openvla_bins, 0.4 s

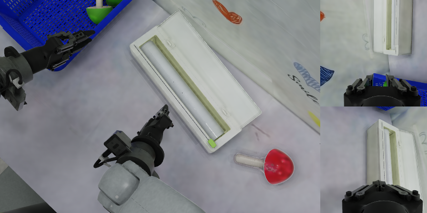R 15 1 1003, 26 -49 83, 63 -57 -53, 1. L -162 -159 924, 69 -44 57, -39 44 81, 31. Camera 1074, 0 -16 -99

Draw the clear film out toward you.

128 128 128 128 128 128 0 128 128 128 128 128 128 87
